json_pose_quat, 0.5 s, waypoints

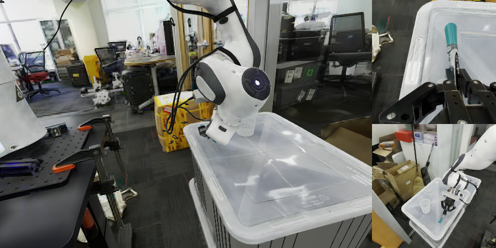R 546 74 48, -4 72 -69, 100 4 -2, 15. Camera 328 -520 386, 19 89 -42, 96 -25 -9
{"arm": {"position": [0.546, 0.074, 0.048], "rotation": [0.287, -0.641, -0.660, -0.266], "gripper": 0.015}}

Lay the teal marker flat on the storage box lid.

{"arm": {"position": [0.554, 0.078, 0.025], "rotation": [0.291, -0.638, -0.654, -0.283], "gripper": 0.000}}
